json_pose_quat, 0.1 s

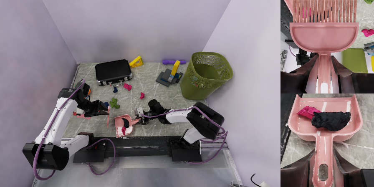R 137 14 52, -15 90 -41, 98 18 3, 26. L 156 191 183, 0 -41 -91, 100 5 -2, 22. Camera -122 7 858, 52 -3 -86, -2 -100 2
{"right": {"position": [0.137, 0.014, 0.052], "rotation": [0.408, -0.533, -0.649, -0.358], "gripper": 0.026}, "left": {"position": [0.156, 0.191, 0.183], "rotation": [0.144, 0.673, 0.709, -0.150], "gripper": 0.022}}

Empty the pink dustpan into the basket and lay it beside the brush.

{"right": {"gripper": 0.000}, "left": {"position": [0.208, 0.193, 0.188], "rotation": [0.154, 0.686, 0.698, -0.135], "gripper": 0.000}}
